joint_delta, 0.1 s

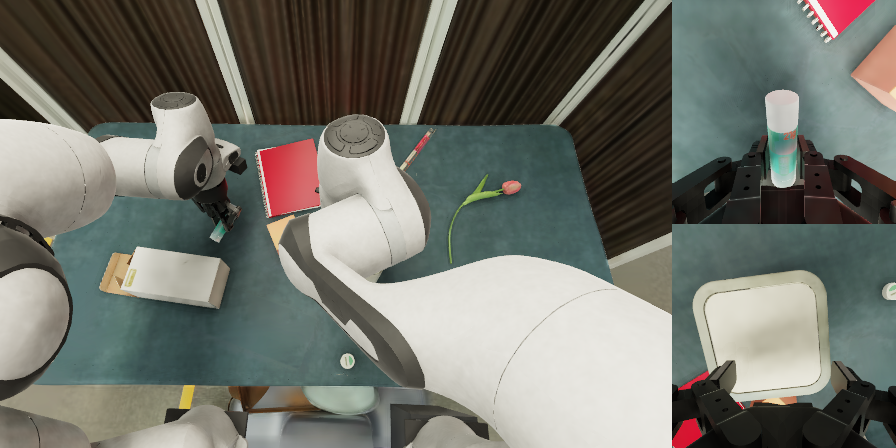R joints 18 -11 12 -145 3 134 88, 386 -28 203, 0 1 -100, -96 27 0, 85. L joints 16 15 -15 -132 6 132 -23, 461 262 83, -24 1 -97, -42 -90 10, 23. Camera 137 -22 863, 39 2 -92, 4 -100 0

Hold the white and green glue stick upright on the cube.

R500500500500500500500501 L584427487444356544766477
